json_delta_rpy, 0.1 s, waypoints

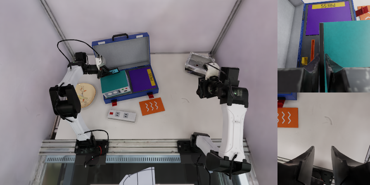R 220 -302 284, 67 19 -72, 26 -97 -1, 30. L 426 202 182, 26 -91 -32, -96 -23 -13, 7. Camera -179 -3 962, 50 3 -86, 0 -100 -3

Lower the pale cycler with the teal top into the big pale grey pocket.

{"right": {"position": {"x": 0.1, "y": 0.2, "z": 0.0}, "rotation": {"roll": 0.2, "pitch": -0.1, "yaw": 0.0}, "grip": 0.36}, "left": {"position": {"x": -11.7, "y": 4.1, "z": -1.1}, "rotation": {"roll": 0.6, "pitch": 0.5, "yaw": -0.2}, "grip": 0.00}}
